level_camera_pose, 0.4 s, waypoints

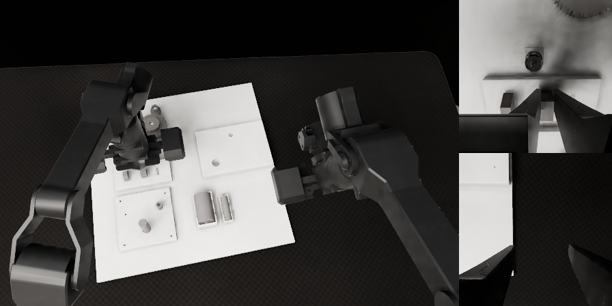R 164 659 257, -6 97 25, 98 0 21, 50. L -175 749 325, 0 100 0, 98 0 19, 9. Camera 778, 1 90 43, 100 -1 0
R541665314494597525598500521050 L456687331500600500598500519009

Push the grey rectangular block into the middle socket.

L456687331500600500598500519024
